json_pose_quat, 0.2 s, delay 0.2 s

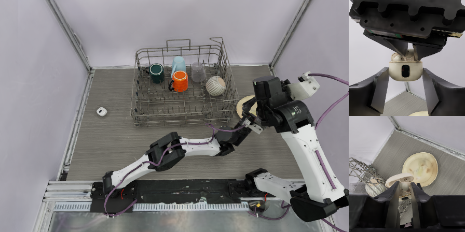R 255 -337 353, 69 -62 -38, -73 -56 -39, 21. L 259 -316 319, 51 -58 63, -59 -78 -24, 54. Camera -172 10 941, 51 2 -86, -1 -100 -3
{"right": {"position": [0.255, -0.337, 0.353], "rotation": [0.083, 0.692, -0.459, 0.551], "gripper": 0.021}, "left": {"position": [0.259, -0.316, 0.319], "rotation": [0.240, 0.358, -0.234, 0.872], "gripper": 0.054}}

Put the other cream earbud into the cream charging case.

{"right": {"position": [0.256, -0.337, 0.352], "gripper": 0.036}, "left": {"position": [0.260, -0.315, 0.320], "rotation": [0.239, 0.357, -0.233, 0.872], "gripper": 0.043}}
